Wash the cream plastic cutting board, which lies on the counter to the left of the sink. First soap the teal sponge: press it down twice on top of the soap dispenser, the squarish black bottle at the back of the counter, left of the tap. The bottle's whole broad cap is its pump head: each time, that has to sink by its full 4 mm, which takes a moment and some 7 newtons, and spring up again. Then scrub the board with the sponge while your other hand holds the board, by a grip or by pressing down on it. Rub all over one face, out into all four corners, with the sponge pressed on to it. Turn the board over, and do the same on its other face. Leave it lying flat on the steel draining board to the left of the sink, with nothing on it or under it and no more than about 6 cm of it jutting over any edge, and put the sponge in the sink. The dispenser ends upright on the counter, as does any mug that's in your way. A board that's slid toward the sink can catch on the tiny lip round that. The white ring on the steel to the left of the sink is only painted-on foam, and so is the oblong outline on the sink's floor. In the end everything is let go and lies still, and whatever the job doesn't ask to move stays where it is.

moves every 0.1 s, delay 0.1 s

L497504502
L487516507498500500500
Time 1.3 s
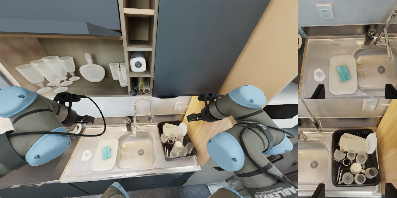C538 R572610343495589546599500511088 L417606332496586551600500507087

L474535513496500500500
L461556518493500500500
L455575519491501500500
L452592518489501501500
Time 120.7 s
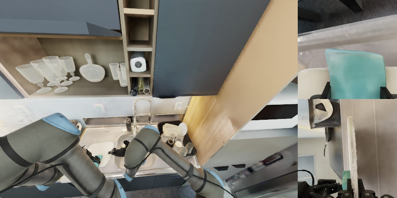C538 R416735347405531506531595498010 L395742329532595498405532506067

L517494499
L516494499
L516494499
L515495498
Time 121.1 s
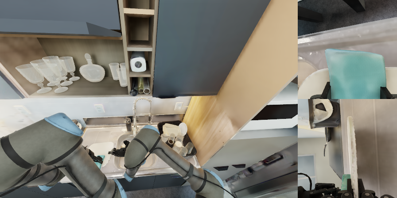C538 R416735347405531506531595498010 L400740328532595498405532506067

L516495498
L516495498
L517494499
L516494499
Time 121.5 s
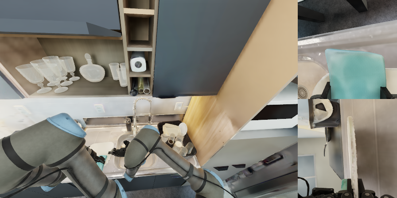C538 R416735347405531506531595498010 L406738328532595498405532506067

L516494498
L516495498
L516495498
L516495499
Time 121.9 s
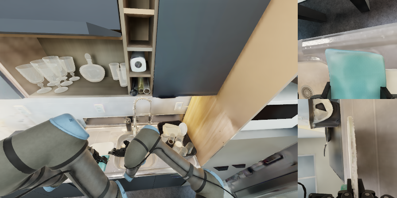C538 R416735347405531506531595498010 L411736327532595498405532506067

L510496499
L503494498
L497492498
L495489497
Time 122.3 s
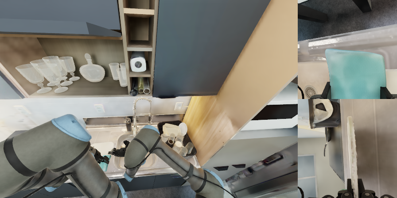C538 R416735347405531506531595498010 L415734326532595498405532506067

L495490498
L494491498
L495492498
L495493498
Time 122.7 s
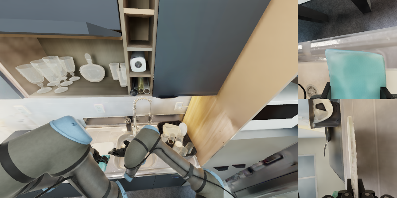C538 R416735347405531506531595498010 L413731325532595498405532506067

L496493499
L496494499
L497494499
L497495499
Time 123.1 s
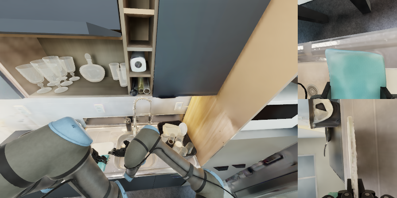C538 R416735347405531506531595498010 L412729325532595498405532506067

L497495499
L497495500
L497496500
L497496500
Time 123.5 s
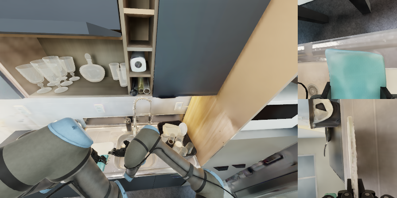C538 R416735347405531506531595498010 L412727325532595498405532506067

L497497499
L498496499
L498497500
L498497500
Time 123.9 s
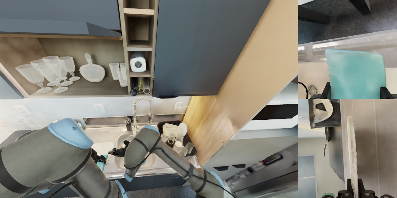C538 R416735347405531506531595498010 L411726324532595498405532506067

L498497499
L498496499
L498496499
L498497499
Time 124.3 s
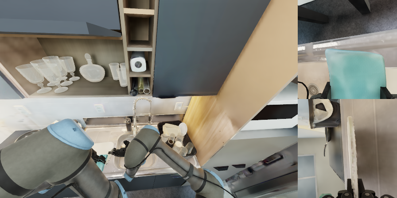C538 R416735347405531506531595498010 L411725324532595498405532506067

L497497500
L497497500
L498498500
hold
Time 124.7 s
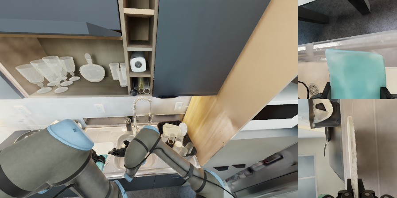C538 R416735347405531506531595498010 L410725324532595498405532506067

hold
hold
R499499500500500496540
R499498500500500493540
R497498500499499488540
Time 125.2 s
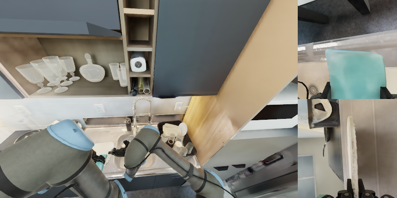C538 R416735347406534506534594498016 L410725324532595498405532506067

R496499500499499485530
R495502500499499483517
R495503499500500484500
R498508500499500484500
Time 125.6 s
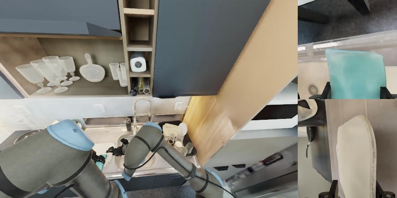C538 R414735347414551505551586497052 L410725324532595498405532506067

R500511499499500484500
R504513500499500488500
R505513499500500494500
R507513500
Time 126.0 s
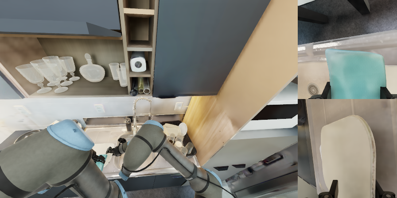C538 R414739347424565504565576496052 L410725324532595498405532506067

R508515499
R508516500
R508516499
R505511500
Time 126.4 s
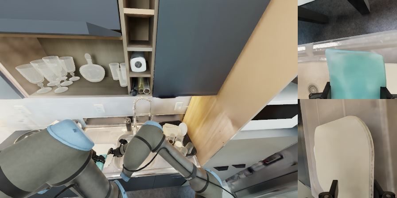C538 R417744347425566505565575496052 L410725324532595498405532506067

R506510499
R506511499
R506511499
R508505499500499500536
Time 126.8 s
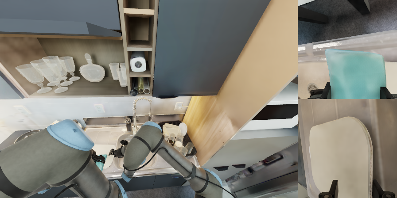C538 R419748346425566505565575496052 L410725324532595498405532506067

R511500500500499500535
R514499500500500500534
R510498500500500500520
R509495498500500500508
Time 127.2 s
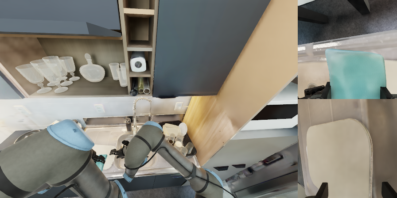C538 R423749346425566504566575496084 L410725324532595498405532506067

R510491497
R511490496
R510488495
R508488494
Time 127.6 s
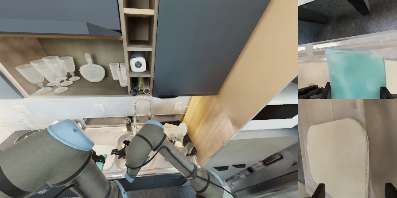C538 R426746345425566504566575496087 L410725324532595498405532506067

R508486494
R507488495
R505492497
R502497499
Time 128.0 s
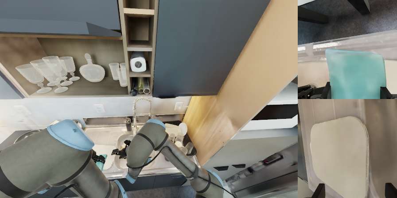C538 R429742343425566504566575496087 L410725324532595498405532506067

hold
hold
R506500496
R523502486500499499500
R548503471500497498500
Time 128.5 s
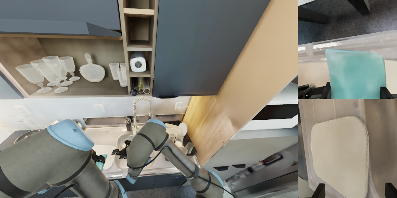C538 R431742342425566504566575496087 L410725324532595498405532506067

R569500458500495497500
R582493448500495497500
R587486443500495497500
R585479443500495497500
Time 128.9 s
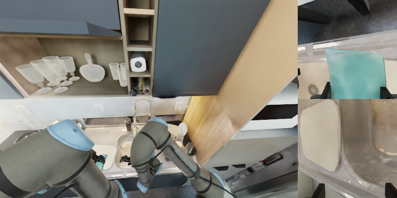C538 R455741327427569500569573500087 L410725324532595498405532506067

R576475449500495497500
R559475459500496498500
R538482474500497499500
R517492489
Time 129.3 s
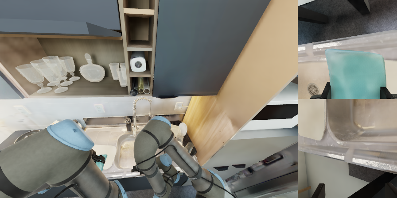C538 R481733309430571496571570504087 L410725324532595498405532506067

R504498498
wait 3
L504502504
L516509515499501502490
L535519530499502505490
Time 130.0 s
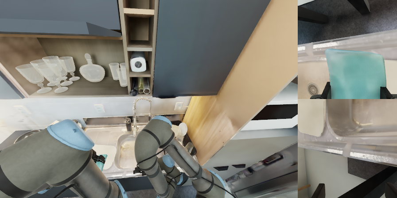C538 R484731308430571495571570504087 L411725325531595498405532506067

L555529541499503507490
L574534544500503508490
L588537541502503507490
L596537532503503506490
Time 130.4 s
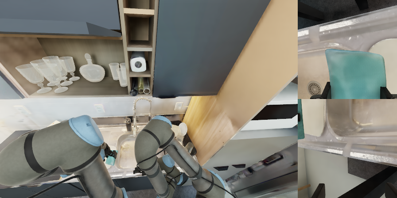C538 R484731308430571495571570504087 L431735339523597497403523509067

L592534520504502504490
L578527510503502503490
L551517503502501502490
L523508501
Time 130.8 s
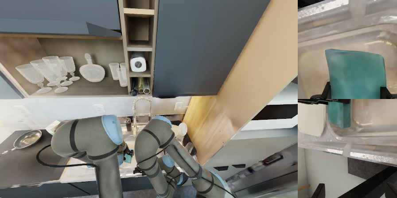C538 R484731308430571495571570504087 L462746346518598501402518512067

L506502500
hold
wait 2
L501508504
L501527512
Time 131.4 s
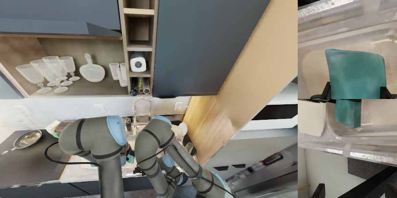C538 R484731308430571495571570504087 L466747346517598501402517512067

L501553521
L503575523
L505585519
L506579510
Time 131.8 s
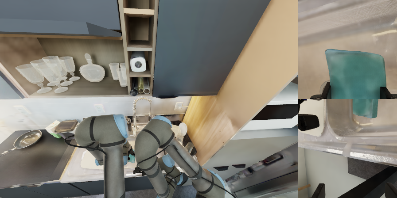C538 R484731308430571495571570504087 L466767353517599501402517512067

L504556504
L502527500
L501507500
L500501499
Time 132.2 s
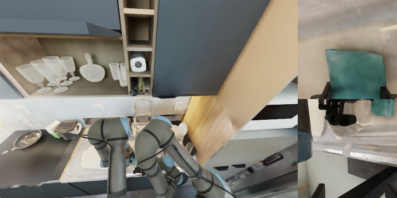C538 R484731308430571495571570504087 L467785355517598501402517512067

hold
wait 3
L500500500500500500521
L500500500500500500521
L500500500500500500521
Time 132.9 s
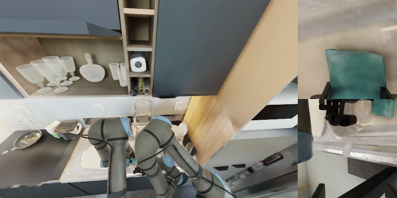C538 R484731308430571495571570504087 L468785355517599501402517513070

L500500500500500500515
hold
hold
hold
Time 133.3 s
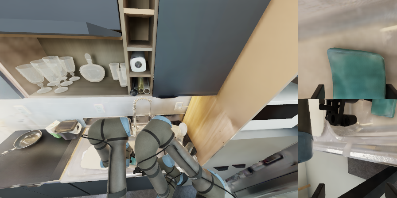C538 R484731308430571495571570504087 L468785355517599501402517513088

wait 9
L499495501
L497481502
L494462504
L491443504
L489431501
L489423495
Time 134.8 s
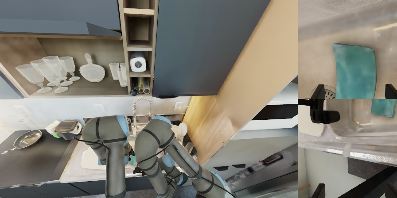C538 R484731308430571495571570504087 L465771355517598501402517512088

L490423489
L492426483
L494435479
L495445477
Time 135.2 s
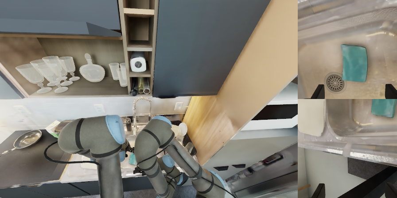C538 R484731308430571495571570504087 L462744351517598501402517512088

L497459480
L498474487
L500489495
L500497499
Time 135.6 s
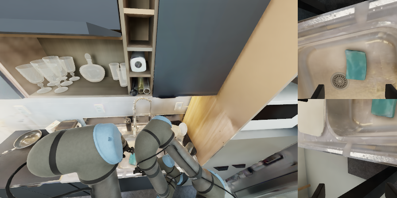C538 R484731308430571495571570504087 L461730344517598501402517513088

hold
hold
hold
hold
